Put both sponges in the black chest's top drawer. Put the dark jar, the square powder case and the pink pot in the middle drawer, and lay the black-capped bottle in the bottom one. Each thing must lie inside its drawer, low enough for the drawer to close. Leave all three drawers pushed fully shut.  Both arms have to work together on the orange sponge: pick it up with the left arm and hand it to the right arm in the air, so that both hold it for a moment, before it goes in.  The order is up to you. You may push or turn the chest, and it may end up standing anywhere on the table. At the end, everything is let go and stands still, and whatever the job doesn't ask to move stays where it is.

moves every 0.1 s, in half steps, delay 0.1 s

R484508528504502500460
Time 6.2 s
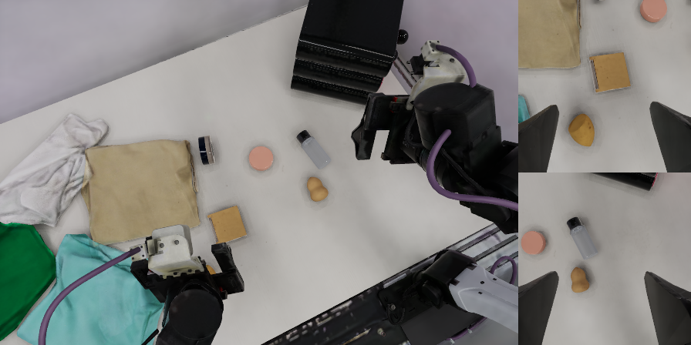C571 R550631317484564575599513510085 L475645267493553584597484518085

R468518553511506501460
R445540586514508498460
R431550608520510497460
R420552621524510497460
R418548629528512498473
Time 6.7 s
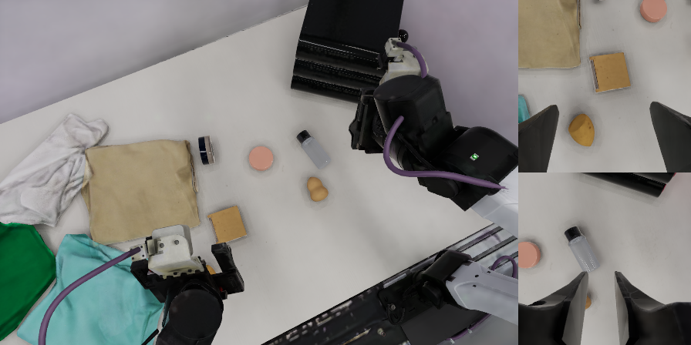C571 R543642326488566574599508509015 L475645267493553584597484518085

R417544631528512498500
R419542632529512497500
R416534630530512498500
R411518634534510499500
R417506622530510502500
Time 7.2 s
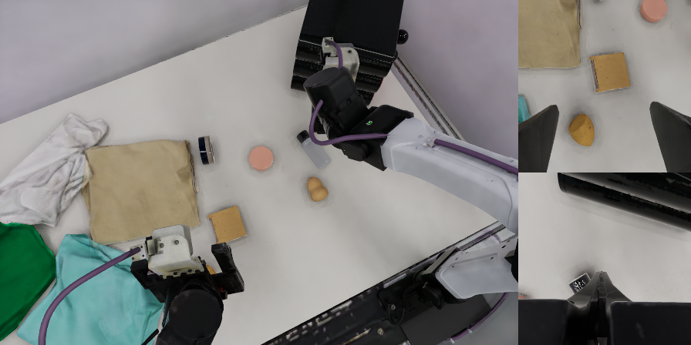C571 R529664347498564577600499504000 L475645267493553584597484518085

R429502608527508500500
R453482575523506503500
R471468548521504504500
R483458529518504505500
R485454526518504505500
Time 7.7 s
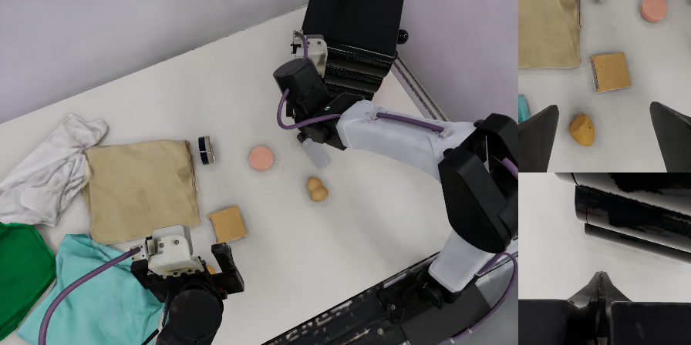C571 R522670357500561579600497502000 L475645267493553584597484518085

R484456523516502504500
R484458523516502504500
R485462520513502505500
R491474513510502503500
R497488505
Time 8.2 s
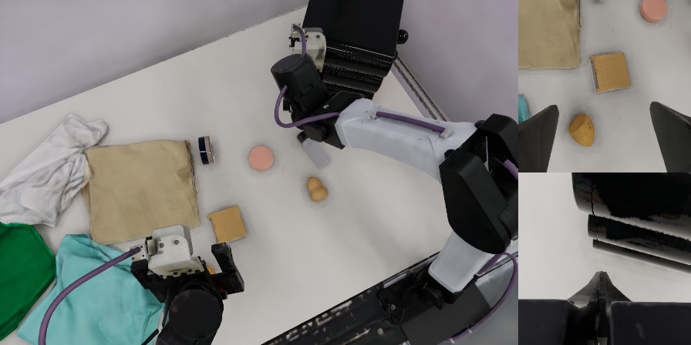C571 R520666360500556583600499501000 L475645267493553584597484518085

hold
hold
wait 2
R510490516500502500500
R519478537503506499500
R514476561507508499500
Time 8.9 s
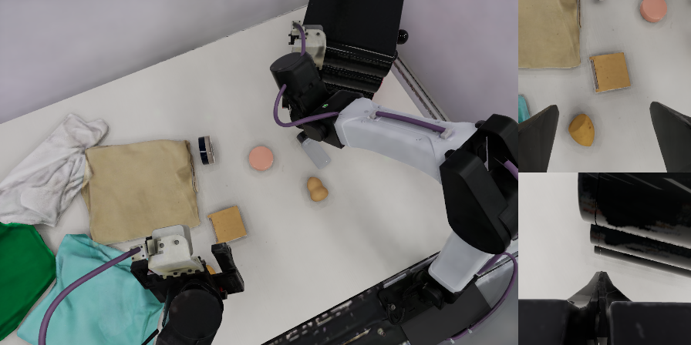C571 R519663361500553585600500500000 L475645267493553584597484518085

R511488575510510498500
R512514582510510494500
R507528582508510493500
R513528590511510492500
R519520595512512495500
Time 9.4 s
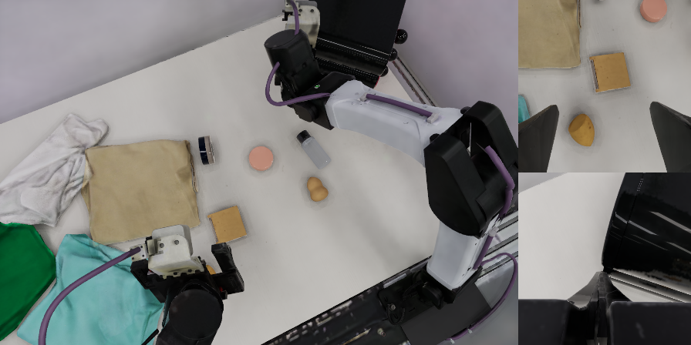C571 R515659373501546589600501498000 L475645267493553584597484518085

R527514597514514494500
R532510595514516494500
R542506598516520495500
R548506599515524497500
R557508594513532496500
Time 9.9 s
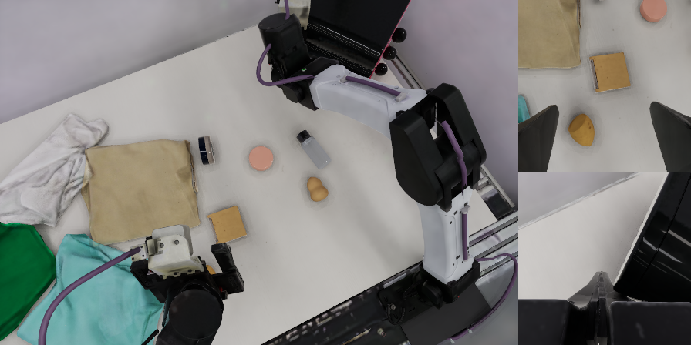C571 R514661389506539592600499494000 L475645267493553584597484518085

R563510593513538493500
R565512583510542494500
R568518573505542491500
R565520562501538494500
R561518556499534497500
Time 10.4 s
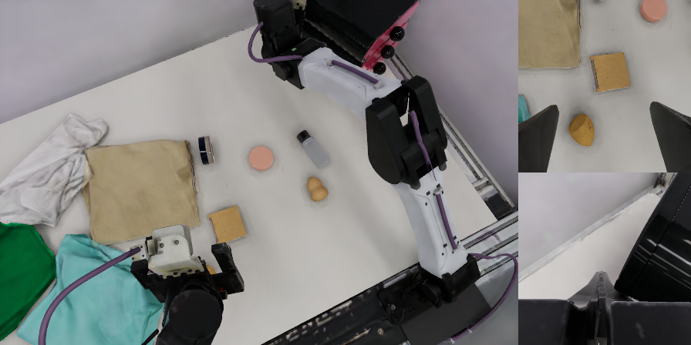C571 R517660405522529593597500477000 L475645267493553584597484518085

R555520537496526498500
R553524520495520497500
R550528508493514496500
R546528506493514496500
R546528506492512498500
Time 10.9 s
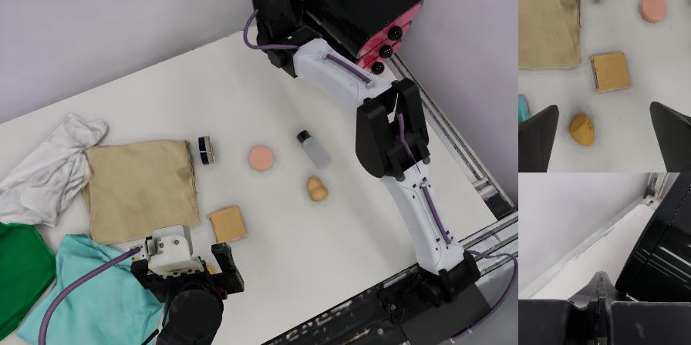C571 R518659410529527592595500469000 L475645267493553584597484518085

R546526506492512498500
R541526508494510499500
R538524506493510496500
R529524501494506495500
R517522497494504495500
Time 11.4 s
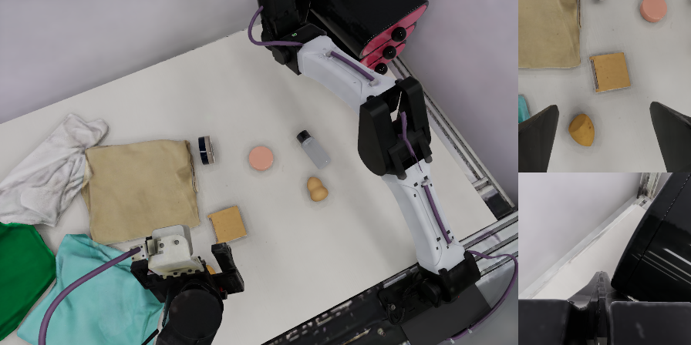C571 R523659412533528590594502465000 L475645267493553584597484518085

R505520494494500495500
R496518491494498495500
R495516493496498495500
R495516493496498495500
R493514492
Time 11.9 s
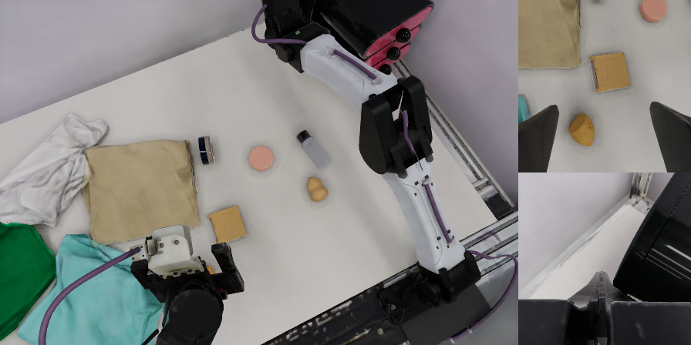C571 R525660412535529589593501463000 L475645267493553584597484518085

R492512494
R492510494
R490502497
R492498498
R491494500
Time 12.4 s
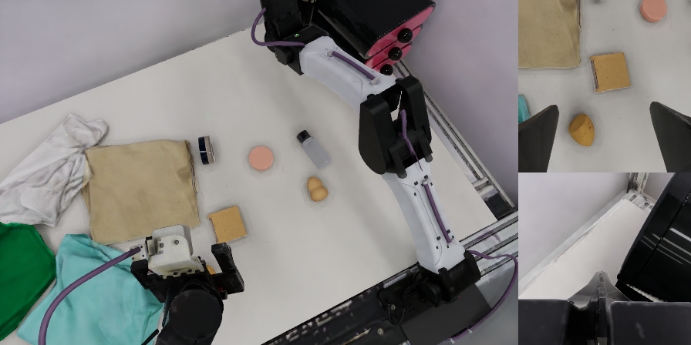C571 R525663411536530589593498463000 L475645267493553584597484518085

R491494500
R493494501
R493494501
R492492503
R492492503
R492492503
R481480475
R473470448506498505500
R478458415502490505500
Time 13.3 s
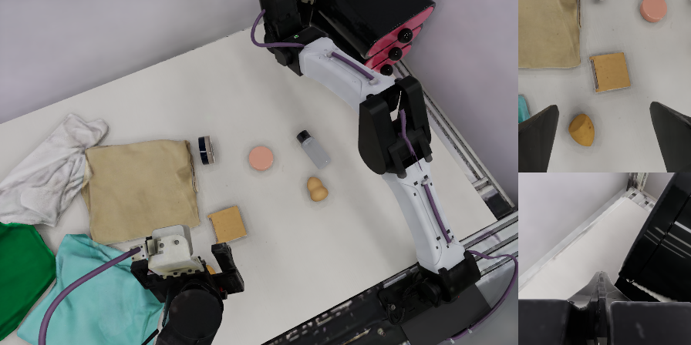C571 R525665409536531588593495464000 L475645267493553584597484518085

R483416397503484511500
R503370398508472520500
R516348407509464527500
R533362400503456529500
R539388394496450525500
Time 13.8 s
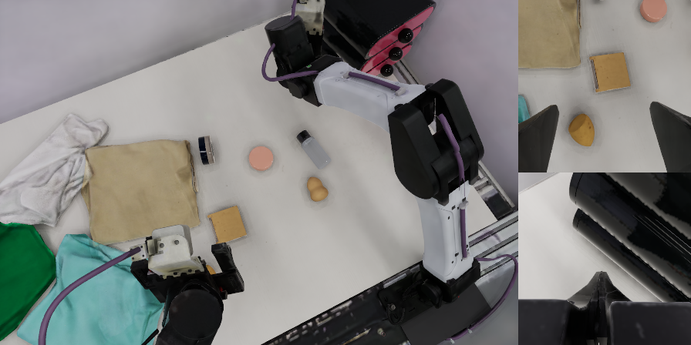C571 R530664385527542587596486477000 L475645267493553584597484518085

R553414388487446520500 L497518489487492498485
R558426383485446517500 L492538480473482495485
R552430376483442516500 L490556470459472492489
R549436365479438514500 L490558468453464491500
R551442387478430511540 L492554467449460490500
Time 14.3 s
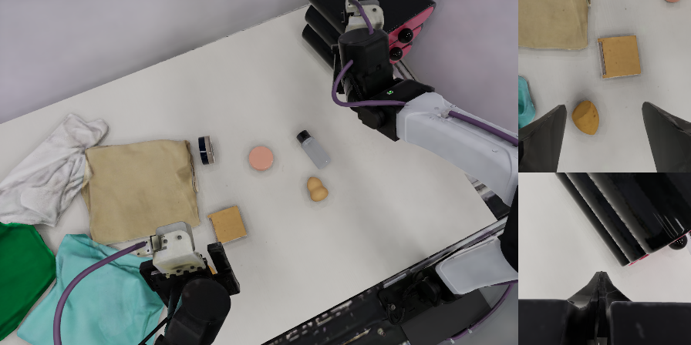C571 R546650358497554584600494507000 L474653264487567573595487529070

R560448409477426511540 L491558464446458491500
R567462478479426505540 L491560464445458490500
R569480528481424502523 L488560462446456491500
R562478577485426503519 L486550470454462492500
R557468603490428506510 L489538478462468494500
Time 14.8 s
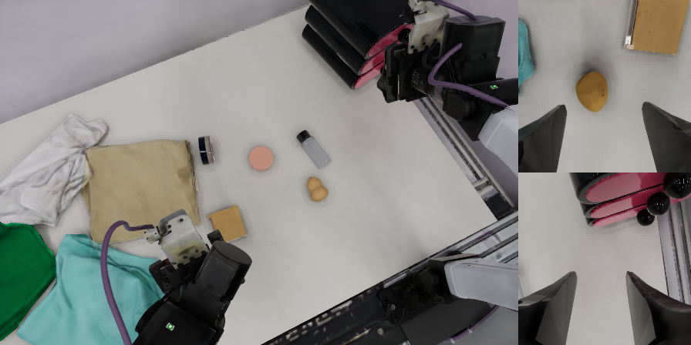C571 R566645354476565572594498534054 L474664260477585547587496550070

R545462597496442507500 L492518485476478494500
R536458584503454508500 L493504492488486496500
R508462542505468507500 L495494493495490497500
R490464515507476508500 L496490498498492499500
R480466499506482510500 L496490500498494499500
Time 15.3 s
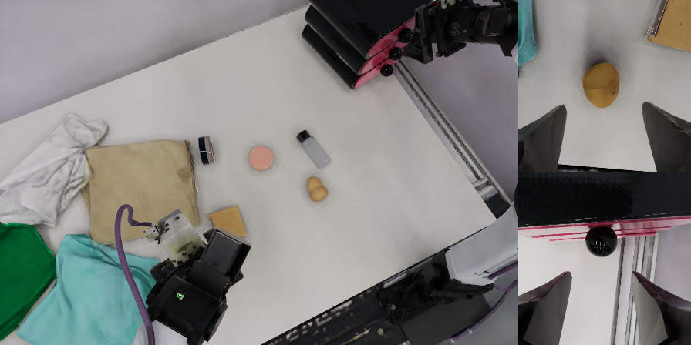C571 R579645373461569561584500554059 L473669257474591533582502558070

R479464501506486510500 L495490502
R484462505509490509500 L496492503
R485460508511492510500 L496494500
R488466510509494509500
R492474507506496505500
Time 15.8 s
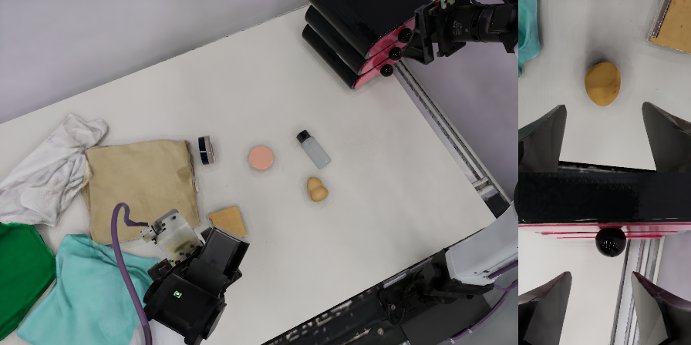C571 R577643372456568558581502559059 L472668257474591532580502559070

R497482505505498503500
R500494500
R501502498
R502504496
R501504498
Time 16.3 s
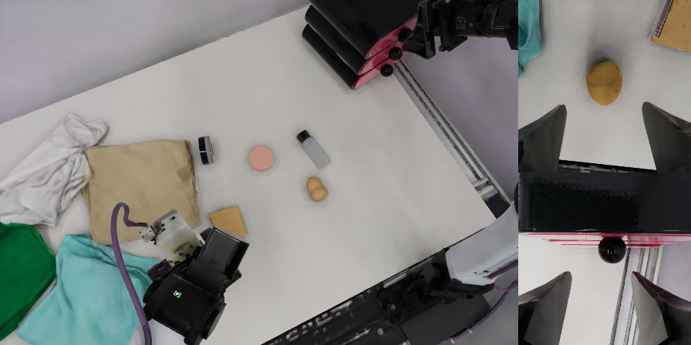C571 R576640373454566560580502560059 L472668257474591532580502560070

hold
R501504498
hold
R501502498
R501504498
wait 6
R500496500
